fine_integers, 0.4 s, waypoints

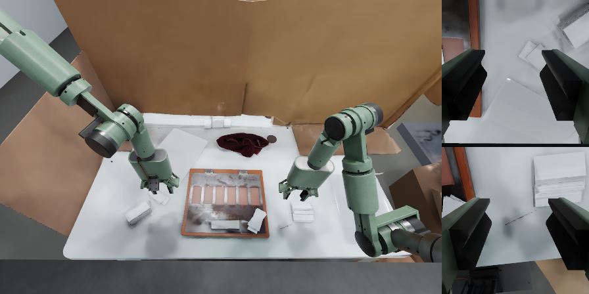R 412 -245 136, 1 -1 -100, -12 -99 1, 43. L 428 191 143, 0 0 -100, -5 100 0, 42. Base. Head 0 52. Camera 106 -1 783, 62 0 -78, 1 -100 0
41165,-24480,13556,31302,-1897,112,4301,42778,19130,14267,848,-31357,-44,4202,0,0,0,1,8998

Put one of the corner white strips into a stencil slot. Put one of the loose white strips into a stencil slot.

41140,-24495,13551,31299,-1906,105,4480,42776,19132,14266,848,-31344,-40,4402,2033,-315,0,0,8976
